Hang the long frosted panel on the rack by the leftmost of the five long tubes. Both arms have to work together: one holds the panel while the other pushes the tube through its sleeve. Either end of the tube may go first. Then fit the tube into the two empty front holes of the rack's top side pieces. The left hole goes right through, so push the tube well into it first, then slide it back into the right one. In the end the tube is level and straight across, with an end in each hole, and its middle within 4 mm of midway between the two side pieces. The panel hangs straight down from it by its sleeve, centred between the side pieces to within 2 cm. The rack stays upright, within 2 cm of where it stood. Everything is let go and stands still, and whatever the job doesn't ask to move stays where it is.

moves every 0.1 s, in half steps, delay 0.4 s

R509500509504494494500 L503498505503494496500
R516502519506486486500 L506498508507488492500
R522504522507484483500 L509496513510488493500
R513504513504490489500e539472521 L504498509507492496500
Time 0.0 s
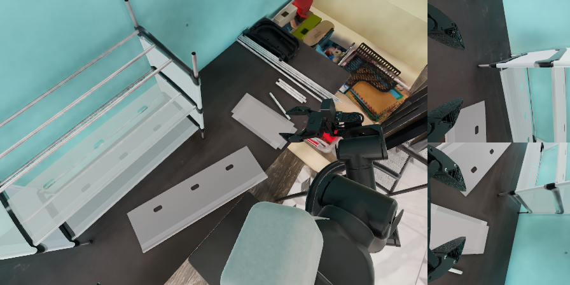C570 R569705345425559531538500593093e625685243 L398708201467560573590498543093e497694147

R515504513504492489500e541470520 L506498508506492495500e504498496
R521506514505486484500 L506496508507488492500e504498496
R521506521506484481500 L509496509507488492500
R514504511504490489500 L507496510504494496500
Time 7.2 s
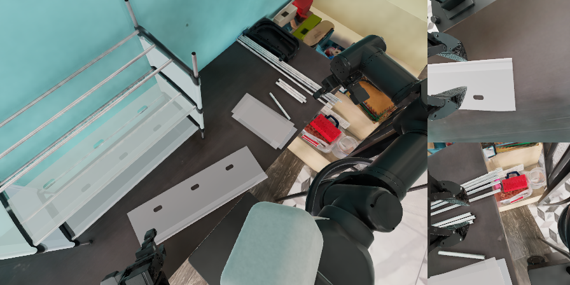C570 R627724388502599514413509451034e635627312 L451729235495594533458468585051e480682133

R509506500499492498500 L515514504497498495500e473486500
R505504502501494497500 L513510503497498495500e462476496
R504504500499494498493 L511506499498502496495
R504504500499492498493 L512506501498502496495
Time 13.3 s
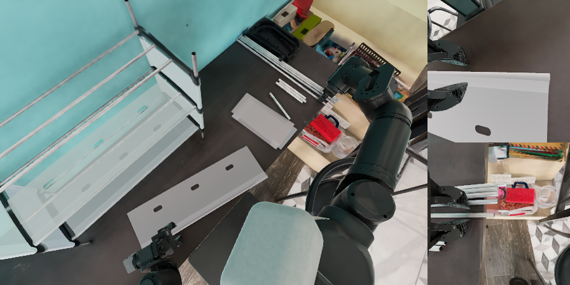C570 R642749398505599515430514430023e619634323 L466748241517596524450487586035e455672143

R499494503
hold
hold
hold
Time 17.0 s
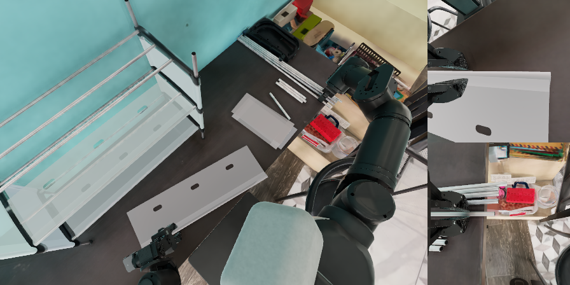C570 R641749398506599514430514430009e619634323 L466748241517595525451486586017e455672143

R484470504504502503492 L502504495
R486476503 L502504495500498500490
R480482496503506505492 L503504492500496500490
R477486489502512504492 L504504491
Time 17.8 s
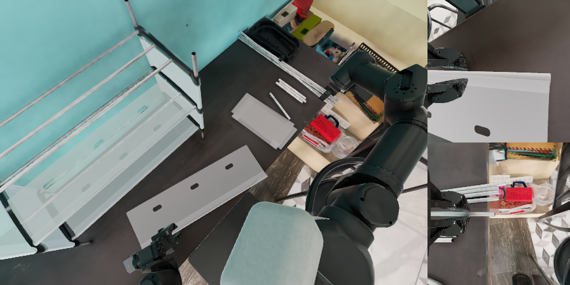C570 R639740394505599515426514434010e628629318 L466748242516595526449485585017e455672143

R473490487501510502492 L507504487
R474492484501510502492 L506504486496496497490
R473492487502510504492 L505504484496496497490
R475492486500510504492 L504504485
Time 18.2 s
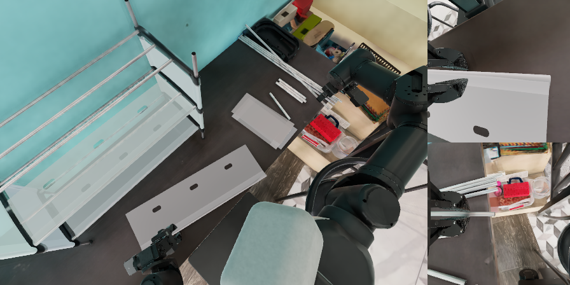C570 R635738391506599515419513443010e631628316 L465748241515595526447486583017e456672142

R475492486499510503492 L504504485497496499490
R475492486501510502492 L504504485
R475492486501510502492 L502504481499496498490
R477494485501508502492 L498504479498496496490
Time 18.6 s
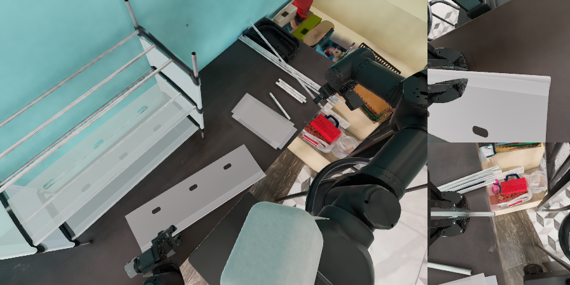C570 R630737387506599515415513449010e633628314 L466748240514595526445486582017e456672141

R475494486501508502492 L496504478496496497490
R476494483501508502492 L494504479497494499490
R476494483501508502492 L493504477497494499490
R476494483501508502492 L493504477
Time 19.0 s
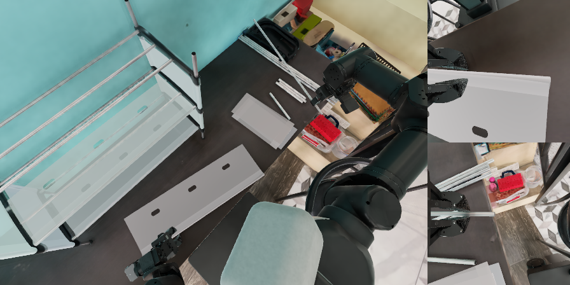C570 R625735384506599514411512456009e634628313 L465748238514595527442485580017e457671139

R476494483501508502492 L493504477497496499490
R482496487501508502492 L495504480
R500500500500500500492 L500500500500500500490
R500500500500500500492 L500500500
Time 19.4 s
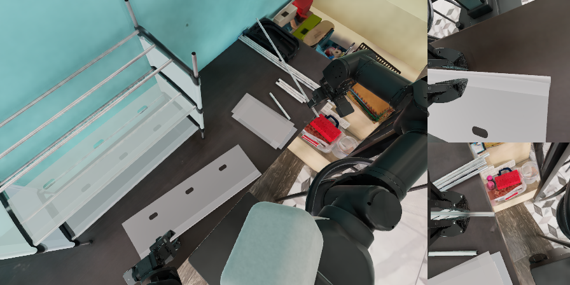C570 R621735380507599514408512462009e636628311 L464748235513595527440486579017e457669137

L507500510
L506500508
L507500505e501504502
L505500502
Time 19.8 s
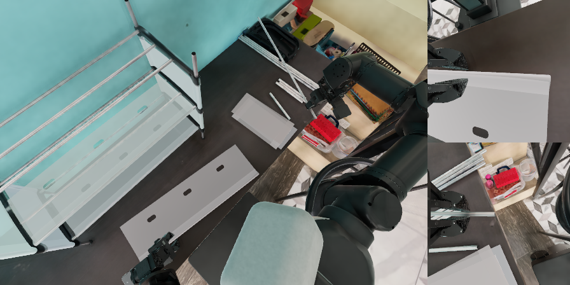C570 R619734378507599514407511464010e637628310 L463748234513595527439486578016e457668136

L505500502
R491498491500504500492 L504500500
R481496485500508500492 L504498500
R476496483501508502492 L504498500
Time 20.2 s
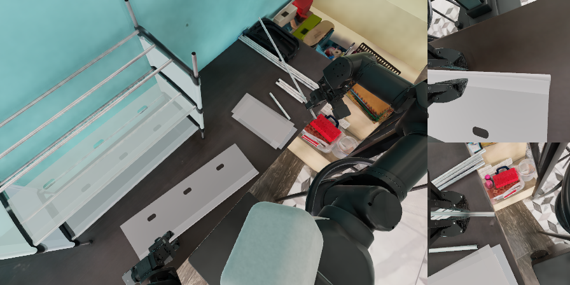C570 R618734378507599514407511465010e637628310 L463748235513596527439486578016e457669137

R478498482501508502492 L502498499502498499490
R479498481499508503492 L502496499
R478496482501506502492 L501496497
R479496484501508502492 L497496499
R481498485498506501492 L496494500
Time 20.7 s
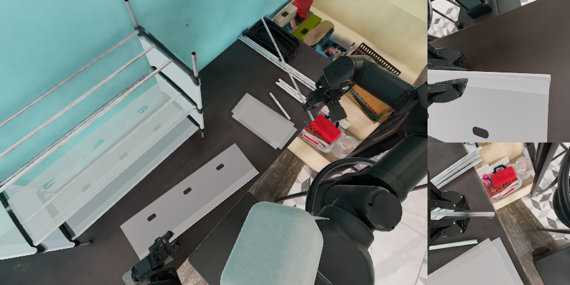C570 R615733375507599514405511470010e638629309 L463748235513595527439486578016e457669137

R484498486500506500492 L494494496
R480498483500506500492 L491496496
R479500479501508502492 L488496495
R479500479501508502492 L488496495501496502490
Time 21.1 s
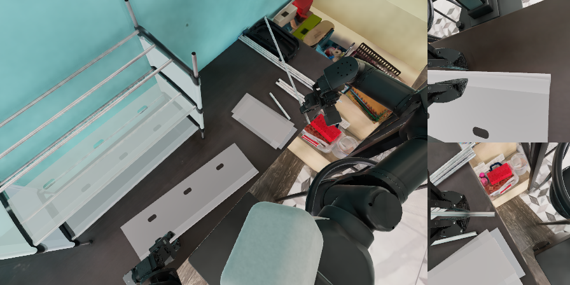C570 R611733371507599513404510476010e640630307 L464748234513595527439486578016e457669136

R481500476498508501492 L487496496
R480500479498508501492 L489496496
R479500479500508500492 L487496496
R485500483 L488496495
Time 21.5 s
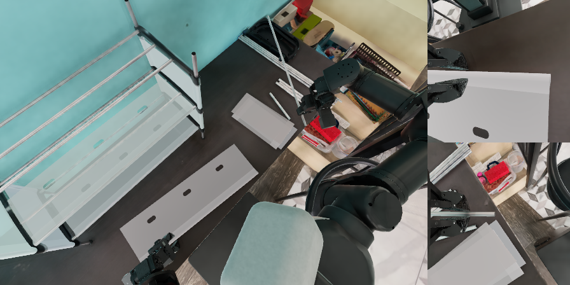C570 R606732368507599514402509481010e641630305 L463748233513595527438487578016e457668135

R484500481498504501492 L487496493501496502490
R484500481500508500492 L484496490
R480502479500508500492 L483496488
R479502477498508501492 L480496487501496502490
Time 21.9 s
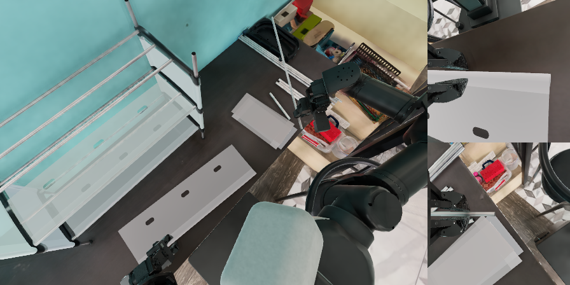C570 R602731364507599513401509487010e643631303 L462748231513595527438487577016e457666134

R479502477498508501492 L482496487
R480502479500508500492 L483496488503496501490e512494483
R479500477500506500492 L483496488e515496481
R486500480500504500492 L484498490
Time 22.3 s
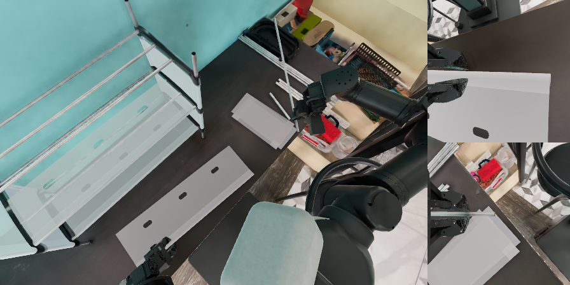C570 R598731361507599513401508493010e643631302 L460748229513595527436487576016e456664132

R485502483501506502492 L483498488501496502490
R481502480499508503492 L480498487
R479500477498508501492 L479496486501496502490
R479500479500508500492 L479496484e516498483
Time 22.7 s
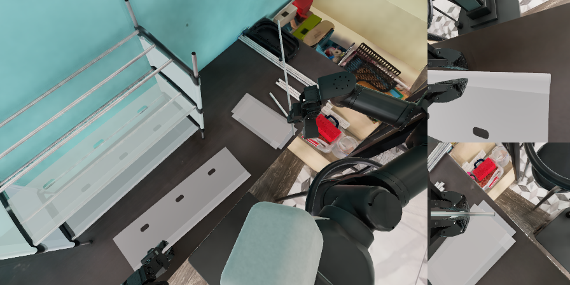C570 R594731357508599513400508498010e644632301 L458748226513595528435487575016e458662129

R478500478501508502492 L478498482499496503490e521502483
R478500478501508502492 L481500485501494502490
R479500479498506501492 L479496486
R483500484498504501492 L482496487501496502490
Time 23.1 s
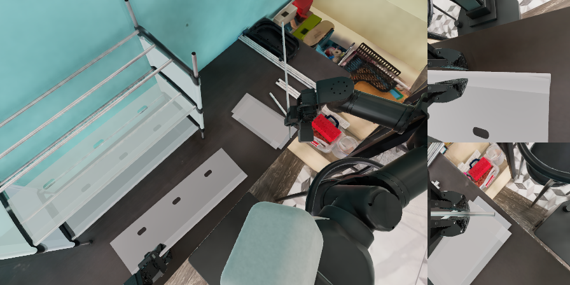C570 R590731353508599512400507505010e645632300 L455748223512595528434487574016e458660126

R483500484500506500492 L480498487e521506487
R479502481500508500492 L482498487e527510487
R478502478501506502492 L482498487501496502490
R478502478501506502492 L478498487
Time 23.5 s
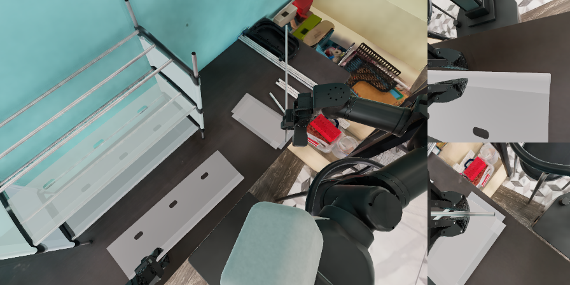C570 R586731349508599512401506510010e645633299 L453748219512595528432487572016e461659123

R479502479500508500492 L479498486501496502490
R478502478498508501492 L479496484e524504486
R476500479498506501492 L479496484501496502490e529510486
R483500484 L484498490
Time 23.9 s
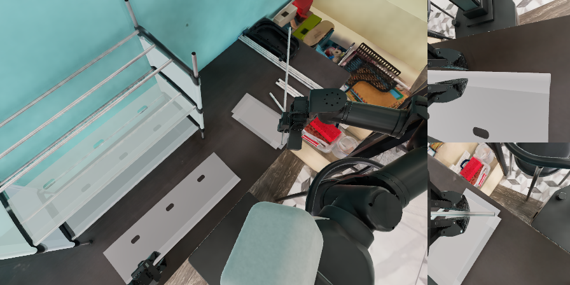C570 R582731345508599512401506516010e645633299 L450748216511595528431487571016e464659121

R483502484501504502492 L484498490
R481502480501508502492 L484498490
R478502478500508500492 L484498490e521506492
R476502479500506500492 L484496490e523510493
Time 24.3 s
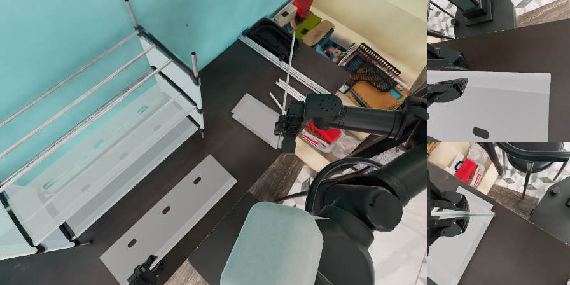C570 R578731341508599510403506522010e644633300 L448748213511595528430487570016e467659119

R478504478500506500492 L485498492
R478504478498506501492 L481498489502496504490
R478502478499506503492 L483498488
R483502484501506502492 L487498493
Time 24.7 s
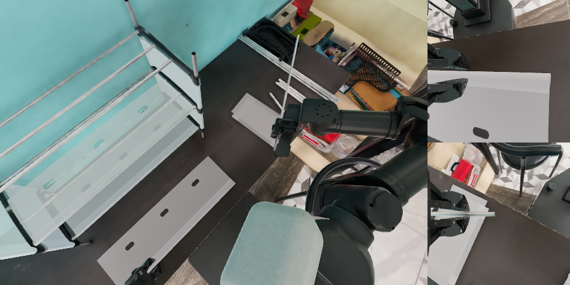C570 R574732338508599511404505528009e643634302 L446748211511596528430488570016e469659118

R482504482500504500492 L489496496
R479504481500506500492 L490496498e515510499
R478504478501506502492 L492498497e515512499
R478504478499506503492 L490498498
